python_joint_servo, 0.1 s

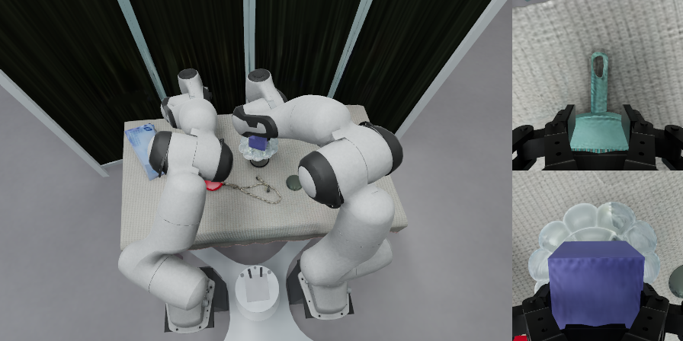R joints 10 12 10 -121 -3 133 0, 535 -57 189, 0 0 -100, -39 -92 0, 64. L joints -32 47 32 -92 -30 129 -19, 687 194 71, -1 1 -100, -24 -97 0, 43. Camera -130 -4 1166, 46 -2 -89, -8 -100 -2
right.servo_j([0.180, 0.204, 0.166, -2.120, -0.047, 2.316, -0.004])
right.gripper.move(0.064)
left.servo_j([-0.553, 0.819, 0.562, -1.601, -0.524, 2.260, -0.330])
left.gripper.move(0.043)

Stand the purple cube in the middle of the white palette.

right.servo_j([0.183, 0.232, 0.168, -2.114, -0.055, 2.340, 0.005])
right.gripper.move(0.024)
left.servo_j([-0.528, 0.876, 0.539, -1.550, -0.537, 2.271, -0.323])
left.gripper.move(0.042)
